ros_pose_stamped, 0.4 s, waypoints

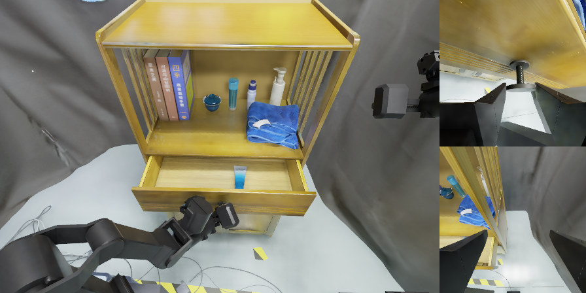R 347 -299 449, 77 1 -64, 1 -100 -1, 86. L 260 82 87, 65 -48 -59, 0 -77 63, 35. Camera -45 71 719, 69 3 -72, 4 -100 0
right_pose: {position: {x: 0.3475, y: -0.2992, z: 0.4485}, orientation: {x: -0.906, y: -0.004, z: -0.423, w: 0.005}}
right_gripper: {position: 0.0860}
left_pose: {position: {x: 0.2598, y: 0.0820, z: 0.0871}, orientation: {x: 0.883, y: 0.119, z: 0.328, w: 0.315}}
left_gripper: {position: 0.0348}

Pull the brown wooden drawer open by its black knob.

left_pose: {position: {x: 0.1917, y: 0.0829, z: 0.0874}, orientation: {x: 0.883, y: 0.120, z: 0.328, w: 0.314}}
left_gripper: {position: 0.0000}
